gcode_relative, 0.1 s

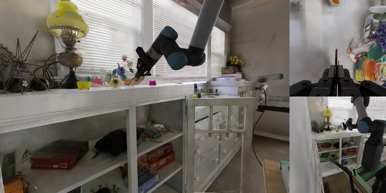R 722 -75 458, 79 -13 -60, 59 -10 80, 3. Camera 193 554 421, 61 -79 -11, -79 -61 -2

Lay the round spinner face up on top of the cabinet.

G91 G1 X-1.4 Y0.2 Z-4.9 A0.4 B2.2 C0.0 S16.2
